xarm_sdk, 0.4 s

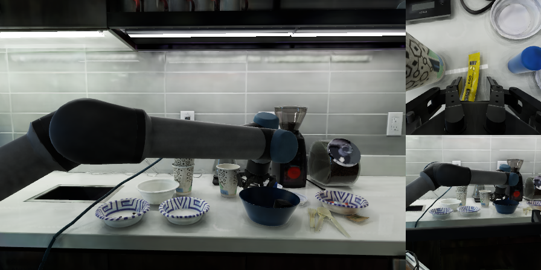R 904 175 26, 16 34 -93, 75 -65 -11, 40. Camera 340 -415 319, 51 85 -10, 86 -51 0
arm.set_servo_cartesian([903.8, 174.7, 26.2, -173.0, -21.0, 46.4])
arm.set_gripper_position(404)

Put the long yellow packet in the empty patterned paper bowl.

arm.set_servo_cartesian([902.4, 177.1, 23.8, -173.0, -20.9, 46.5])
arm.set_gripper_position(4)
